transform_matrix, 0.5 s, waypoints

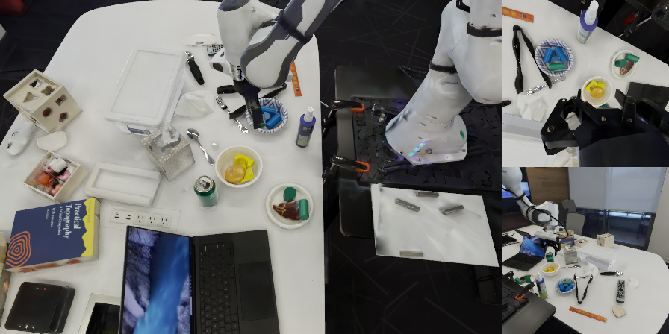R 455 -5 225, -13 11 -99, -33 93 15, 79. Camera 416 544 994, 4 -45 -89, -100 -8 0
matrix: -0.934 -0.334 -0.128 0.455 -0.348 0.931 0.111 -0.005 0.083 0.148 -0.986 0.225; gripper: 0.079

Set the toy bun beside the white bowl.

matrix: -0.864 -0.502 -0.050 0.510 -0.504 0.859 0.086 0.082 0.000 0.100 -0.995 0.060
